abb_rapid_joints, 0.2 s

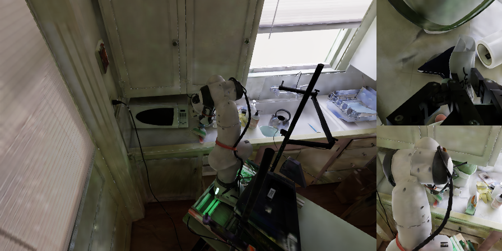R joints -21 18 -19 -132 -57 165 -84, 440 -385 92, 7 -47 -88, -99 -17 1, 24. Camera -270 655 1197, 48 -55 -69, -76 -65 0
MoveAbsJ [-21.5,18.2,-18.9,-132.1,-57.0,164.9,-84.4], vmax, fine, tool0;
g_MoveTo 23.7;

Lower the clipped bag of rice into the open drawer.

MoveAbsJ [-21.0,10.0,-18.7,-137.8,-57.2,161.6,-85.8], vmax, fine, tool0;
g_MoveTo 0.4;
